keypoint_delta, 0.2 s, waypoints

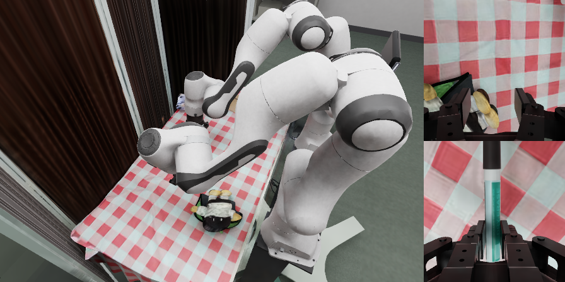R -82 855 800, -5 100 -4, 99 6 9, 14. L -84 733 506, 21 91 37, 45 -42 78, 42. Camera 934, 0 75 67, 100 0 0

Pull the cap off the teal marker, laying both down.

R522474504500498480471500486 L500500503502498503498502496
